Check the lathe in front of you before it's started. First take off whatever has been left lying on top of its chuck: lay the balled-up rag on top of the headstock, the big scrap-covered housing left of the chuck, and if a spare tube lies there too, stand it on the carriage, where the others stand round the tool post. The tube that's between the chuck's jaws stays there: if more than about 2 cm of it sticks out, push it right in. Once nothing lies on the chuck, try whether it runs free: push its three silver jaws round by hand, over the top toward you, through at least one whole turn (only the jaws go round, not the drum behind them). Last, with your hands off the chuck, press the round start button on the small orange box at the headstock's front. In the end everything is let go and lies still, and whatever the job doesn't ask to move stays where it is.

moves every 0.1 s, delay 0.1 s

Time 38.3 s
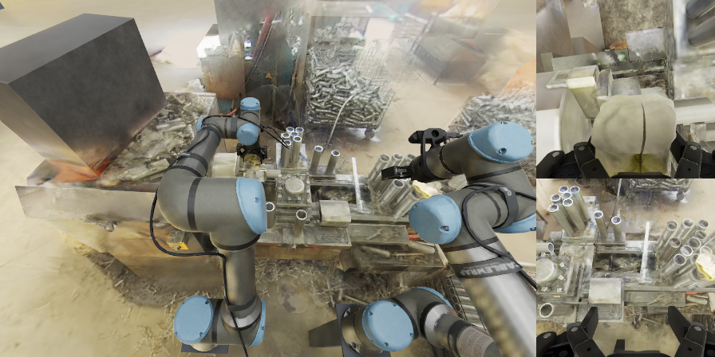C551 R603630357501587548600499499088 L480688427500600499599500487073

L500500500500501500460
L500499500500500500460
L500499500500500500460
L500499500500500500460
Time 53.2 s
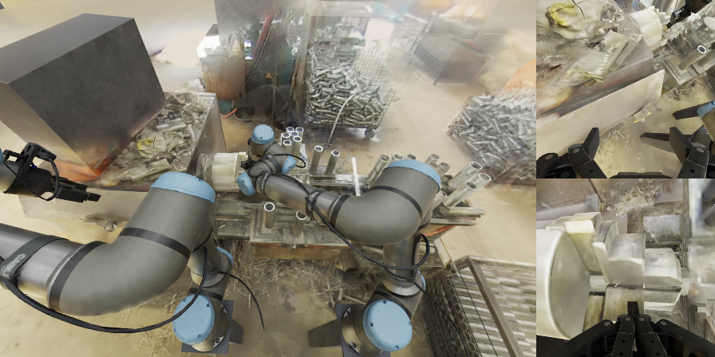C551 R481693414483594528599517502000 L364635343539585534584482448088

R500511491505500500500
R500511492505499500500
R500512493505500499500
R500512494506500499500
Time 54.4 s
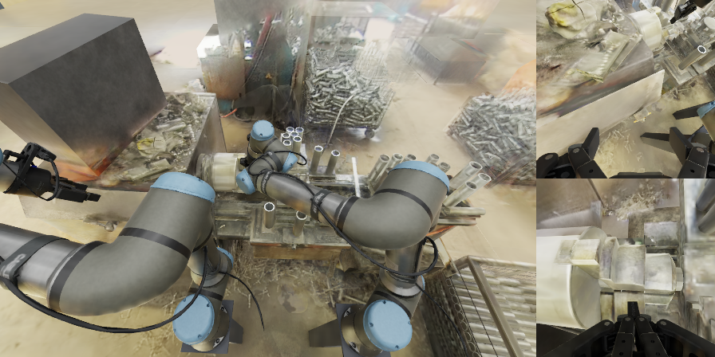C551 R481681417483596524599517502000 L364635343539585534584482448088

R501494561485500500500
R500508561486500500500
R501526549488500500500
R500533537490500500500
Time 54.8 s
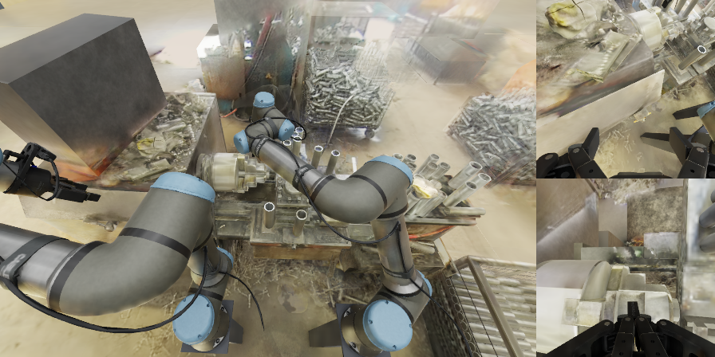C551 R482682439483598507598518498000 L364635343539585534584482448088

R501535514493500500500
R500530501496500500500
R500518494
R499505497
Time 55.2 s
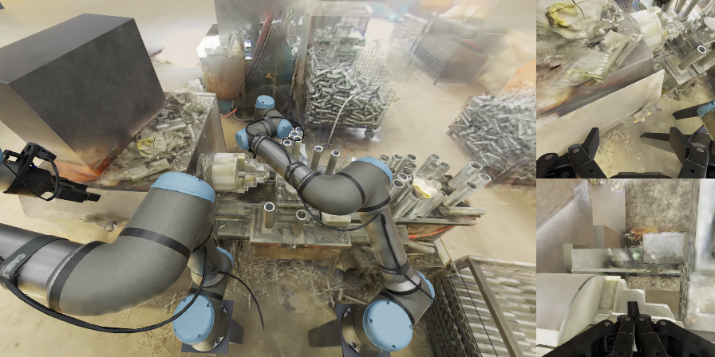C551 R482694442483599500598517497000 L364635343539585534584482448088

R498496500
R499498499
R500498499
R500499499
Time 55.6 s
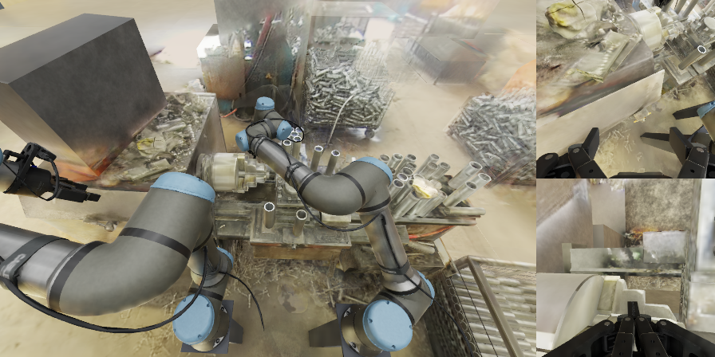C551 R482693442483599501598517497000 L364635343539585534584482448088

R499498500
R499498500
hold
hold
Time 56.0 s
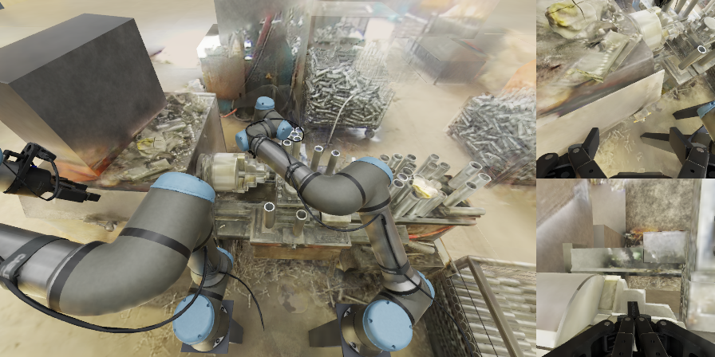C551 R482693441483598501598517497000 L364635343539585534584482448088

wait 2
R500500498
R500499495
R500497494
R499496495
R499496496
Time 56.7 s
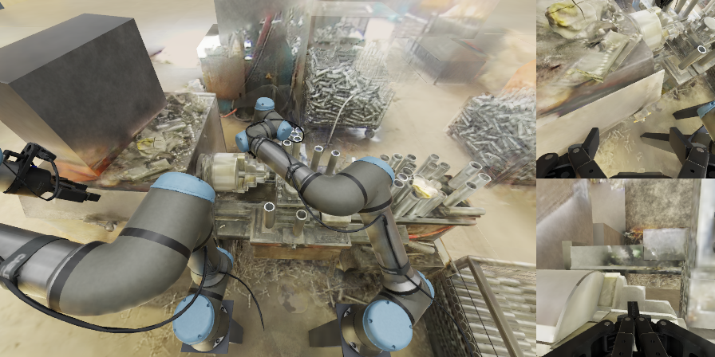C551 R482692440483598501598517497000 L364635343539585534584482448088

R500496495
R500496493
R499495492
R499495490
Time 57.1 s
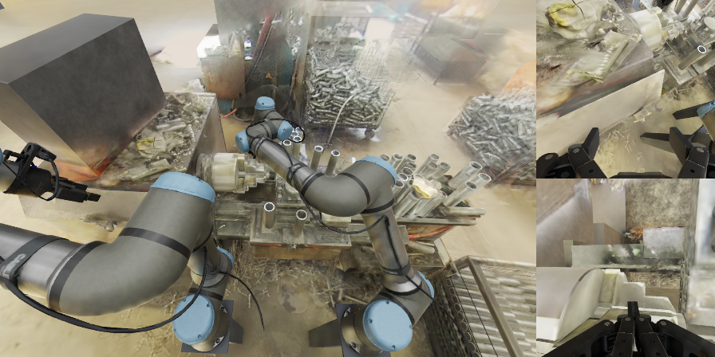C551 R482690438483598501598517497000 L364635343539585534584482448088

R499495488
R499495487
R499495487
R499496488
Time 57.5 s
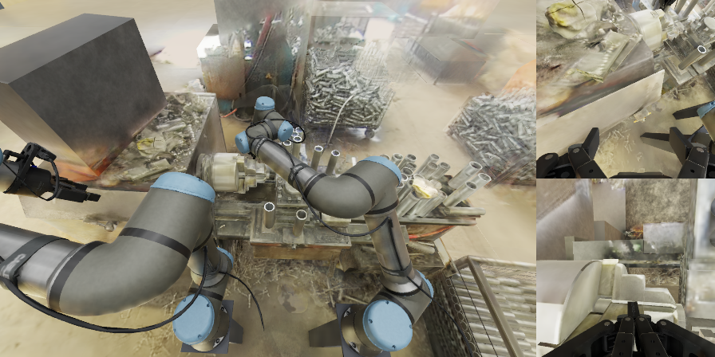C551 R482689435483598501598517497000 L364635343539585534584482448088

R499497487
R499497487
R499498488
R499498487
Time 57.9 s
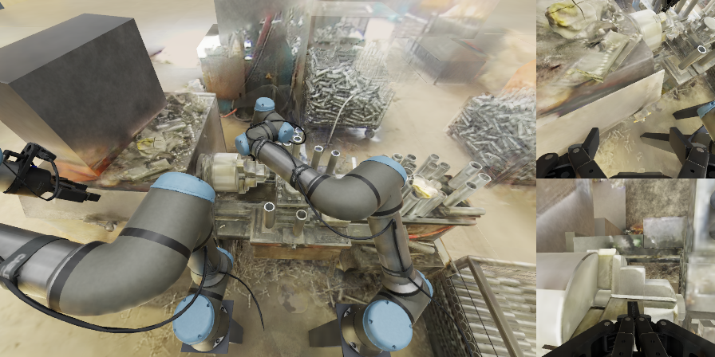C551 R482688430483598501598517497000 L364635343539585534584482448088

R499499488
R499499487
R499500486501499499500
R499501486503500499500
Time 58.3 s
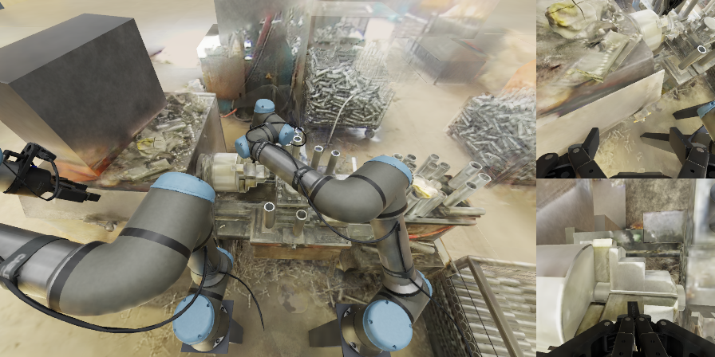C551 R482687427483598502598517497000 L364635343539585534584482448088

R499502485504500500500
R499503485505500500500
R499504485506499500500
R499506486507500499500
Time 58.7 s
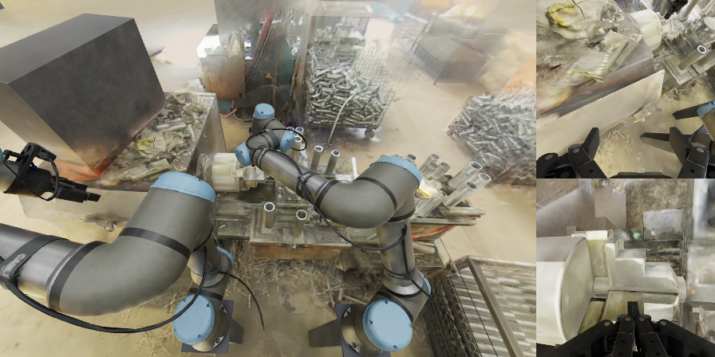C551 R481687422483598509599517499000 L364635343539585534584482448088

R499507486507500500500
R499508487507500500500
R500508487506499500500
R500509488506500499500
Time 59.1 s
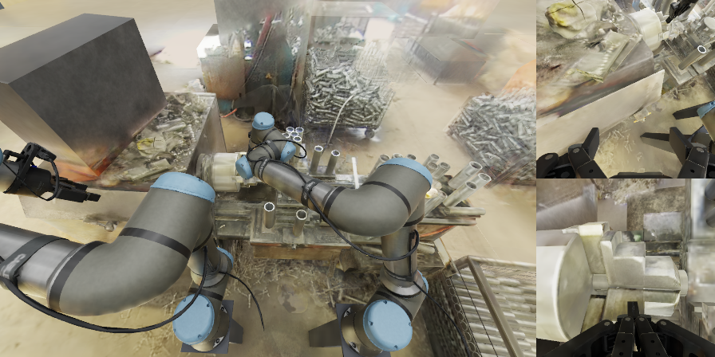C551 R481689418483597518599517500000 L364635343539585534584482448088

R500510488506500499500
R500511489506500500500
R500512490506499500500
R500512491506500500500
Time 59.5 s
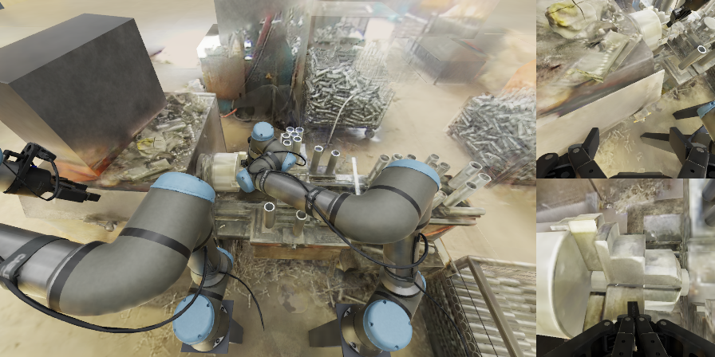C551 R481692414483595526599517502000 L364635343539585534584482448088

R500512492506500499500
R500513493505500499500
R500513493505500499500
R500514494505500500500
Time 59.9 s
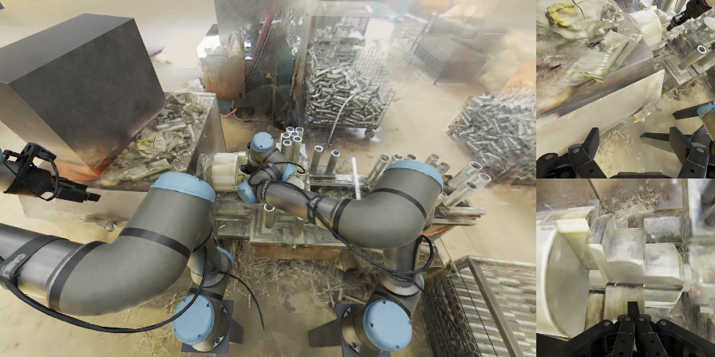C551 R481695412484593533599516503000 L364635343539585534584482448088

R500514494506500500500
R500509495503500499500
R501503496
R501485497497500499500
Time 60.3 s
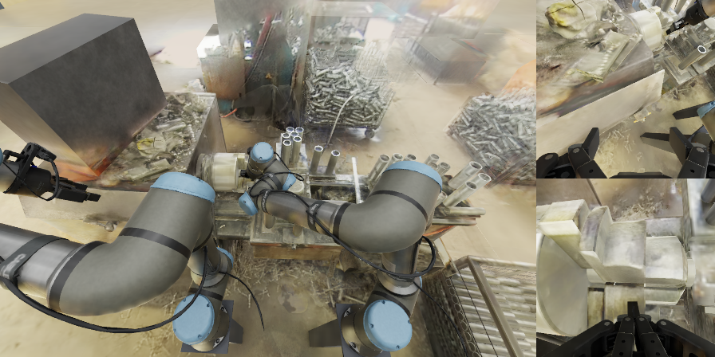C551 R481698410484591537599515504000 L364635343539585534584482448088

R500469498496500500500
R499456511491500501500
R501455525488500500500
R501462546485500500500
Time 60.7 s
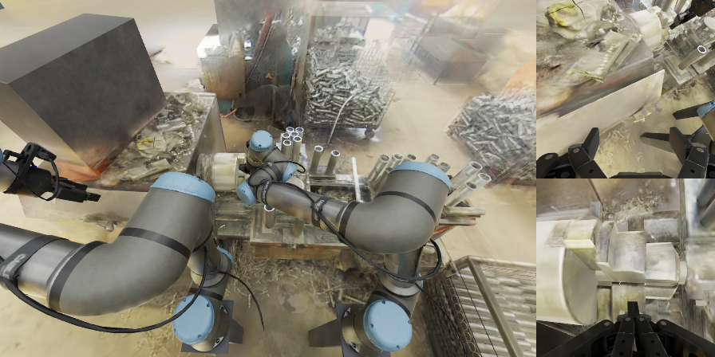C551 R481684413483594529599517502000 L364635343539585534584482448088

R501474554485500500500
R501495562485500500500
R501510562486500500500
R501528551488500500500
